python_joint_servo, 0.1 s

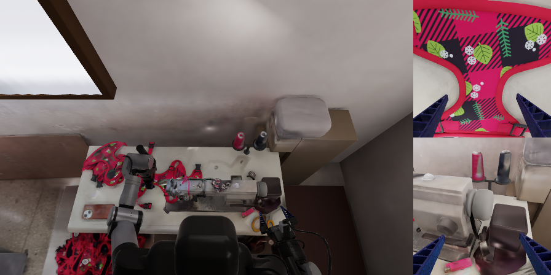R joints 65 -46 -12 -137 5 -15 -47, 238 -318 200, 92 25 -30, 26 -96 0, 103. L joints -44 31 -7 -63 35 95 -7, 442 292 28, 0 0 -100, 100 0 0, 99. Camera 64 -34 1297, 45 2 -89, 1 -100 -1
right.servo_j([1.136, -0.799, -0.207, -2.391, 0.092, -0.256, -0.814])
right.gripper.move(0.103)
left.servo_j([-0.774, 0.536, -0.131, -1.095, 0.614, 1.658, -0.130])
left.gripper.move(0.099)

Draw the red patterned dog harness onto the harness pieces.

left.servo_j([-0.777, 0.550, -0.192, -1.058, 0.656, 1.606, -0.142])
left.gripper.move(0.098)
